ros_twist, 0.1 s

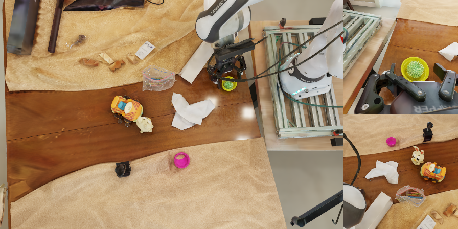R 276 30 30, -23 73 -64, 95 31 1, 89. Camera 525 344 974, -1 -21 -98, -100 5 0

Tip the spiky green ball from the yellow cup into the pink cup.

twist: {linear: {x: 0.000, y: 0.000, z: 0.000}, angular: {x: 0.00, y: 0.00, z: 0.00}}
gripper: {position: 0.049}
